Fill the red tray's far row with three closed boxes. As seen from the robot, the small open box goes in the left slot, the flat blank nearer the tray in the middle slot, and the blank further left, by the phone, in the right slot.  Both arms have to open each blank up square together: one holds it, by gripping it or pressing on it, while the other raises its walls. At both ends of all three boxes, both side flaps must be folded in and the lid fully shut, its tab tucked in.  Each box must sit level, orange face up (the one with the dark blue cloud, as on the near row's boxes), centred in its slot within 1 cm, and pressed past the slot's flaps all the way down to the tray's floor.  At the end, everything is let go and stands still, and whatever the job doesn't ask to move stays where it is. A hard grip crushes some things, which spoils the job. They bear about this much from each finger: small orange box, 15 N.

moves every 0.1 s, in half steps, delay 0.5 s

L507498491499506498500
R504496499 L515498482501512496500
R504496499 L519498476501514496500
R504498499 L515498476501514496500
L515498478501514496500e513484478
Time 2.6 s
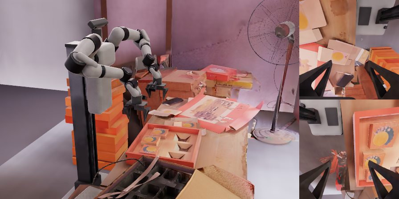C520 R484677646501600500594499465089e415590613 L511678734497600501405497532089e482589802

L509498484501512497500e510480480
L519490481500510494500
L523492475500514494500
L521496475500514494500
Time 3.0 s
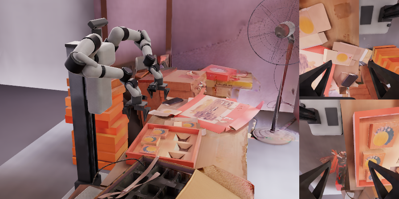C520 R484677646501600500594499465089e415590613 L515678730501600501408500538089e484590800

L518496479501514496500
L515498478501516496500
L512498485501510497500
L510500486501510497500e509488484
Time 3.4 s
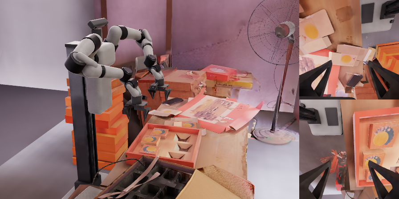C520 R484677646501600500594499465089e415590613 L517677726503600501411502546089e486588797

L515500482502514495500e510488481
L521496475500514494500
L520494472500514494500
L522498477500514494500
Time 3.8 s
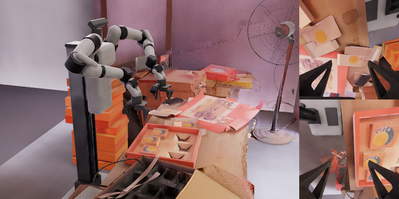C520 R484677646501600500594499465089e415590613 L521677721507600500416506554089e489589794

L514496485501512496500
L512498487501510497500
L519498481502512495500
L521498475502514493500
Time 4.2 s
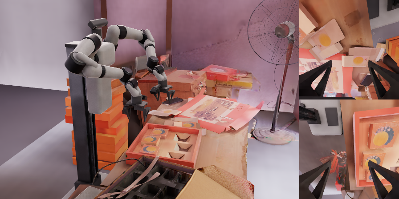C520 R484677646501600500594499465089e415590613 L523677718509600500421507561089e491588791

L518496474500516494500
L520496478501514496500
L516496486501510496500
L517496483501510496500
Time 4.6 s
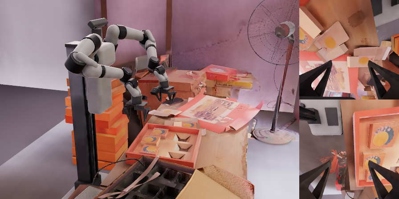C520 R484677646501600500594499465089e415590613 L526677714512599499427510567089e492589789

L518498479501512496500
L523496475502514493500
L519498476502516493500
L520498478502514495500
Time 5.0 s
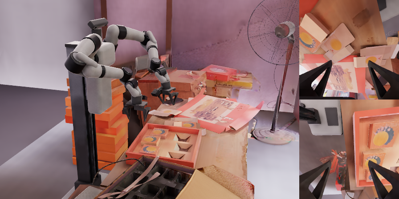C520 R484677646501600500594499465089e415590613 L530678709516599498434512574089e494590786

L516496486501510496500
L517496483501510496500
L520500478501512496500
L523498475500514494500
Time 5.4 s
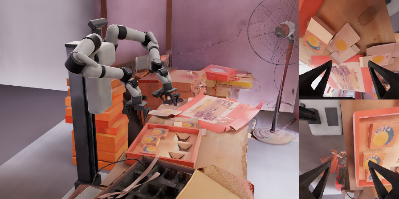C520 R484677646501600500594499465089e415590613 L533678705519598496441514580089e496591783

L518500474500514494500
L519502476500514494500
L517500481501510496500
L515500482499510496500
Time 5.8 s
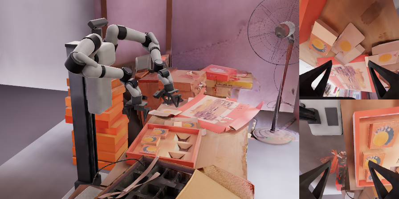C520 R484677646501600500594499465089e415590613 L536678701521598495448515584089e497592781

L517504477500514494500
L520506474499514492500
L518506472498514494500
L518504472498516494500
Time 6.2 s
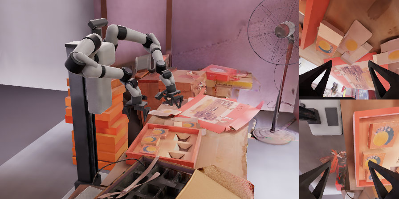C520 R484677646501600500594499465089e415590613 L540678697524597494457516589089e499593778

L517502481499510496500
L514504480499510496500
L515506478498512494500
L518508474498514494500
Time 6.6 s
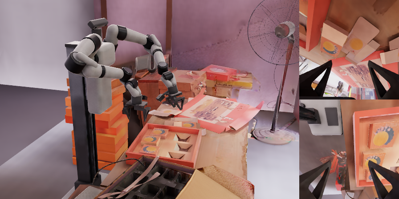C520 R484677646501600500594499465089e415590613 L543679693527596492465517592089e500594775

L518508474498516494500
L518508474500514494500
L510506481499510496500
L510506480499512496500
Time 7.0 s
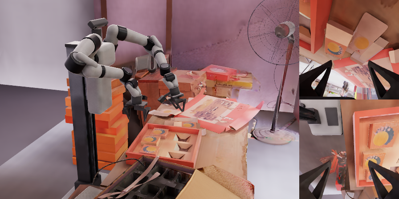C520 R484677646501600500594499465089e415590613 L546680689529595490474518595089e501596772

L516510479498512494500
L518512479498512494500
L512512479499512496500
L512510481499512496500
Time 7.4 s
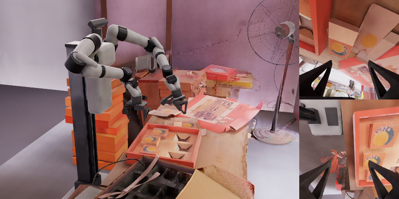C520 R484677646501600500594499465089e415590613 L549682685531594487483519597089e502598768

L510508481499510496500
L508506487499508496500
L506508487499508498500
L509508490499508498500
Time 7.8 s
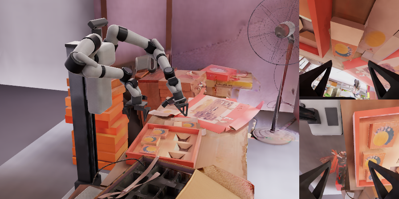C520 R484677646501600500594499465089e415590613 L552684681533593484492519598089e503600765

L507508491499508496500
L505508490499506496500
L503508490499506498500
L504510492499506498500
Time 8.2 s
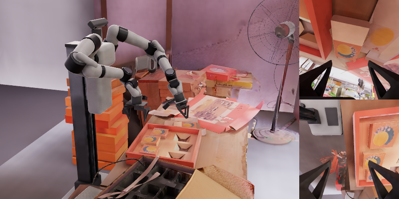C520 R484677646501600500594499465089e415590613 L553686679534592482498520598089e504601762

L506508494499506498500
L504506492
L505506492499506498500
L505506492499506498500
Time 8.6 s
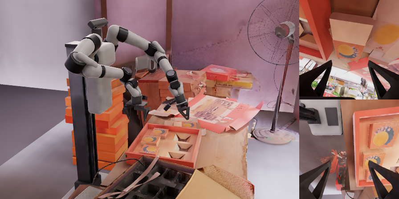C520 R484677646501600500594499465089e415590613 L555688677535592481503519598089e504603760

L506506494499506498500
L504506492497506499500
L505506492497506499500
L505506492499506498500
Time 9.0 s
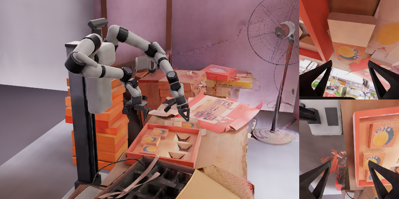C520 R484677646501600500594499465089e415590613 L556690676535592480506519598089e504604759

L504504492
L500500494
hold
hold
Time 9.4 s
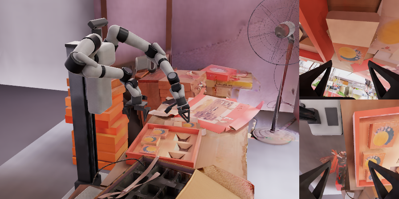C520 R484677646501600500594499465089e415590613 L557691675535591478510519598089e504605757

hold
L495504504503498501500
L489508510508496504500
L490518512508496504500
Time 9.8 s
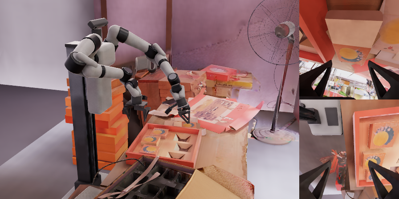C520 R484677646501600500594499465089e415590613 L557692674535591478512519597089e504605756

L494522506
L493524505
L496520501
L499514496
L498508488
L498504488
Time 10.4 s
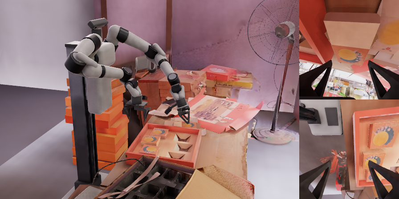C520 R484677646501600500594499465089e415590613 L556693675534592480511517598089e504606756

L498504494
L501502497
L504504499
L502506499504500499500
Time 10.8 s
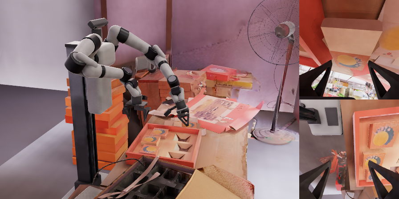C520 R484677646501600500594499465089e415590613 L555696674534592481510516598089e504608755

L500508500506500498500
L501510504508500497500
L500514506508498499500
L500512506508498499500
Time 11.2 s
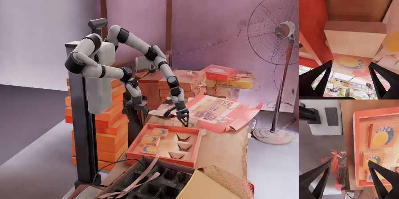C520 R484677646501600500594499465089e415590613 L555697672533592481511517598089e504608753

L500512506511500500500
L501510508513500500500
L499508509512500498500
L498508507510500498500
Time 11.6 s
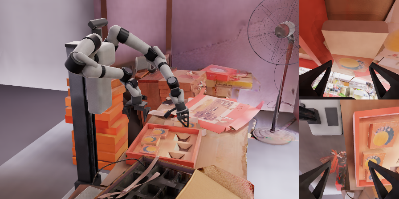C520 R484677646501600500594499465089e415590613 L555697672535592482511515598089e504609752

L499512509512500498500
L502510510510500498500
L498510505508500499500
L498510507508500499500
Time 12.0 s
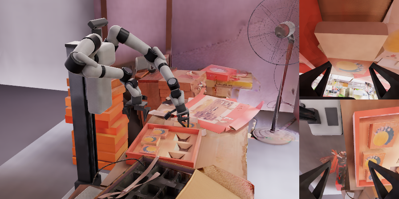C520 R484677646501600500594499465089e415590613 L556699672535593488511509599089e504609749

L498508505506500500495
L498506505504500501495
L498504507504500501495
L498504507504500501495
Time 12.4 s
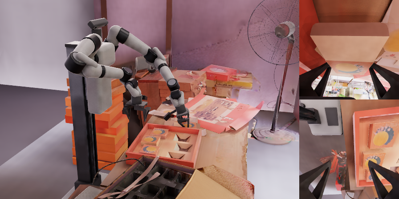C520 R484677646501600500594499465089e415590613 L556700673536593492511504599089e504610747

L498504507502500499495
L499504504502500499495
L499504503502500499495
L497504503500500500495
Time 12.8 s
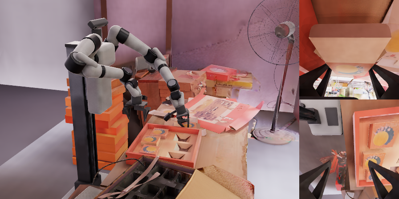C520 R484677646501600500594499465089e415590613 L556701673536593494511503599084e504610746

L498502505502500499507
L497504503
hold
hold
